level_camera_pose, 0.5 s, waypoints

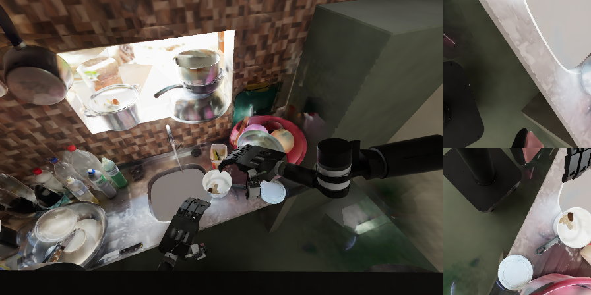R 90 641 363, -79 55 -29, 10 56 82, 117, tips -37 85 167, 69 210 227, 67 239 202, 66 258 170. L -108 876 257, 88 41 23, 39 -37 -84, 122, tips -34 -91 164, 70 -223 214, 66 -250 189, 62 -267 155. Base. Camera 1035, -1 75 66, 100 1 0
R523660341421555471510556582117t500500500i500500500m500500500r500500500 L473719314588541523539463416122t500500500i500500500m500500500r500500500 B500500500

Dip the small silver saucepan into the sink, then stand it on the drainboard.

R523660341421555472510556582117t499500500m499500500 Lm499500500 B522508481
